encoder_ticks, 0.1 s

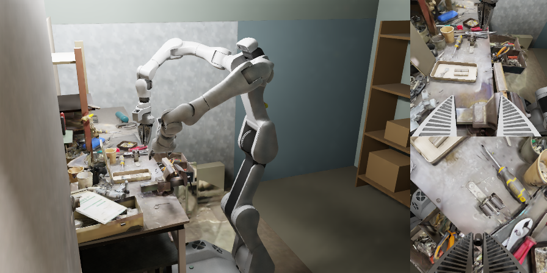R joints 43 -51 -132 -99 90 -60 10, 357 -273 100, 5 5 -100, 72 -70 0, 16. L joints -45 58 146 -85 -64 -12 -57, 380 163 193, 1 -70 -72, -100 -1 0, 75. Base. Camera 738 1708 863, -33 -88 -34, -94 35 0
2536,1468,547,920,3073,1361,2165,16,1540,2707,3707,1082,1321,1916,1405,75,0,0,2048

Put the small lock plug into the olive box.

2540,1449,547,899,3071,1369,2160,12,1540,2707,3707,1082,1321,1916,1405,76,0,0,2048
